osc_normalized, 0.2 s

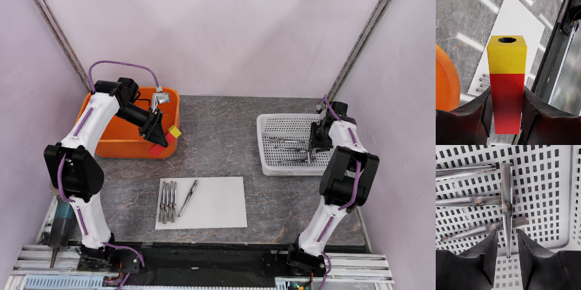R 425 -428 71, 39 -6 -92, -16 -99 -1, 25. L 347 140 216, -7 -80 -60, -73 -37 58, 32. Camera -119 -44 913, 55 0 -84, 2 -100 1

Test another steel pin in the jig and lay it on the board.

[0.000, -0.006, -0.004, 0.001, -0.003, -0.012, 0.43, 0.000, 0.000, 0.000, 0.000, 0.000, 0.000, 1.00]
